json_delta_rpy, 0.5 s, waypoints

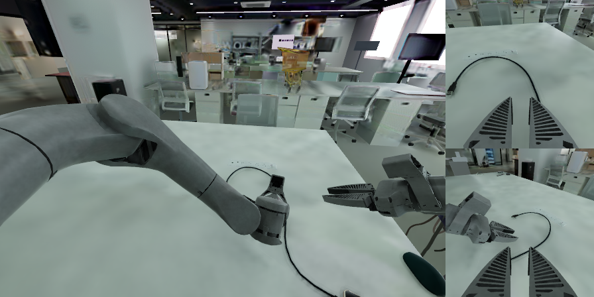R 447 -308 212, 58 58 -57, 71 -71 1, 35. L 541 -174 85, 73 -30 -62, -38 -93 0, 35. Base. Camera 42 25 606, 87 0 -50, 0 -100 1

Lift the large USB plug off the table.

{"right": {"position": {"x": 0.1, "y": 0.1, "z": -0.1}, "rotation": {"roll": -0.1, "pitch": 0.0, "yaw": 0.1}, "grip": 0.30}, "left": {"position": {"x": 0.1, "y": 0.0, "z": 0.0}, "rotation": {"roll": -0.1, "pitch": -0.1, "yaw": 0.0}, "grip": 0.30}, "base": {"forward": 8.2, "left": 2.4, "turn_left": 2.8}}
